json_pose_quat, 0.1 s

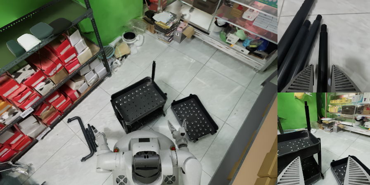R 338 -267 529, 93 -1 -38, -2 -100 0, 119. L 392 485 35, 36 30 -88, 66 -75 1, 46. Camera -138 21 1786, 52 1 -85, -3 -100 -3
{"right": {"position": [0.338, -0.267, 0.529], "rotation": [0.002, 0.830, -0.008, 0.558], "gripper": 0.119}, "left": {"position": [0.392, 0.485, 0.035], "rotation": [0.079, -0.908, -0.343, -0.226], "gripper": 0.046}}

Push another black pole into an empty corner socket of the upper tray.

{"left": {"position": [0.392, 0.487, 0.028], "rotation": [0.081, -0.909, -0.341, -0.226], "gripper": 0.048}}
